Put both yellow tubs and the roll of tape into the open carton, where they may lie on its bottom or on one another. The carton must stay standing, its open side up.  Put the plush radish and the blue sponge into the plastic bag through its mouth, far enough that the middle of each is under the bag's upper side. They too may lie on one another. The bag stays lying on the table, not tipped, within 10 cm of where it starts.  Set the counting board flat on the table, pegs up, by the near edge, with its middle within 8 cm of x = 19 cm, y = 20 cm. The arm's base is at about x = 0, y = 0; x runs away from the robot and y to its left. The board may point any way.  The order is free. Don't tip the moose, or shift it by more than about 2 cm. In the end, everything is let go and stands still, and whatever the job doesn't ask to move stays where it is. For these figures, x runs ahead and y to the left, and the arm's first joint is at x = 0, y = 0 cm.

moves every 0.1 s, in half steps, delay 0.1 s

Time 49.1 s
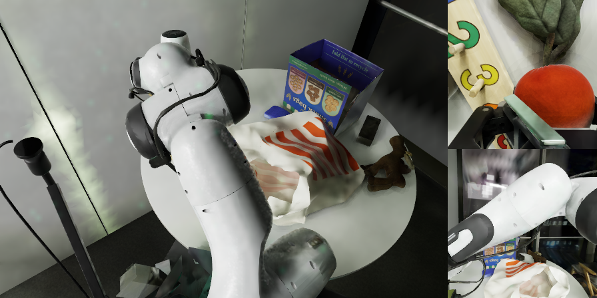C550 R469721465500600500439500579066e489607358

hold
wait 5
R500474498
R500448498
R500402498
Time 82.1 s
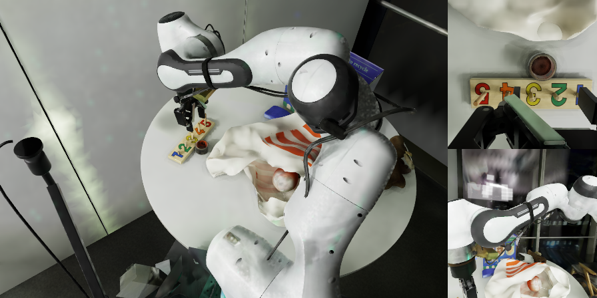C550 R483698441513599493451500413066e552601358

R504500496
R504498498
R502498498
hold
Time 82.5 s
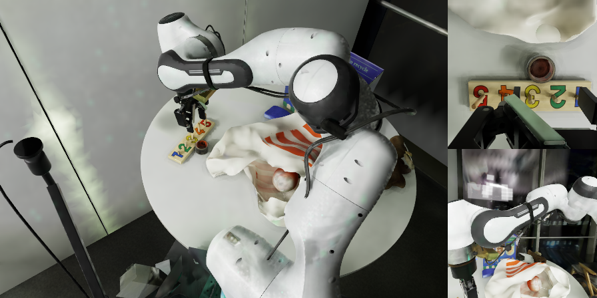C550 R484698440513599492451499413066e553602359

hold
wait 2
R504530500
R508558502
R508576502
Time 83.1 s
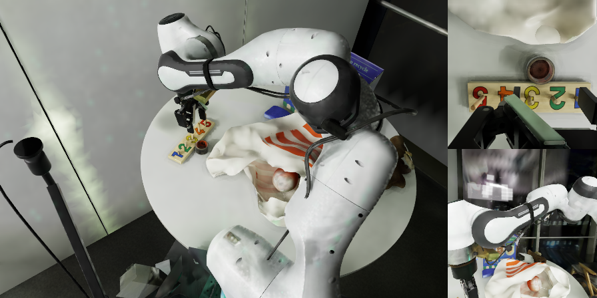C550 R484699440514599492451500413066e553602359

R506586506e527560531
R500584508e529566533
R494574508
R492562504
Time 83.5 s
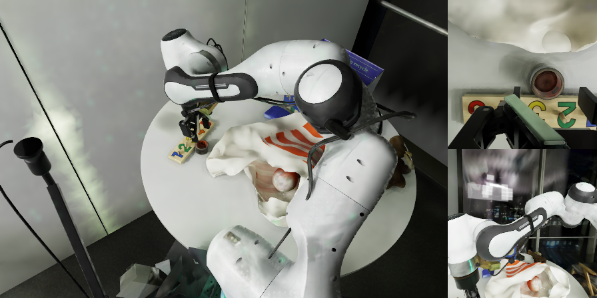C550 R487709439516598492451501413066e556608362

R494548504
R496538504e519546515
R498532506e521544513
R498530504
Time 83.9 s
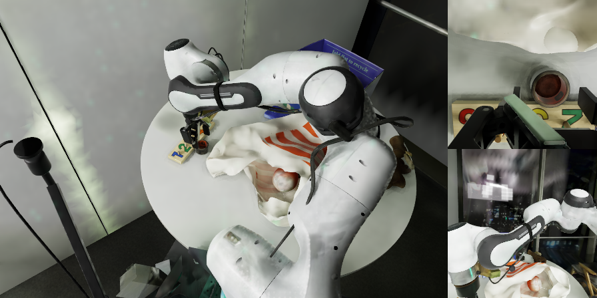C550 R487716439515599492451500413066e559614364

R498528498
R498526496
R498522496e516540509
R498516498e514534509
